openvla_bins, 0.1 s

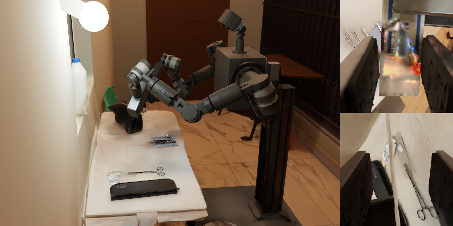R -158 -29 1837, -42 83 -37, 31 51 80, 30. L -132 -21 1806, 6 38 92, 33 -88 34, 23. Camera 833, 0 -94 -34

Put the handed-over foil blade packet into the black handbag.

128 128 128 128 128 128 0 128 128 128 128 128 128 59
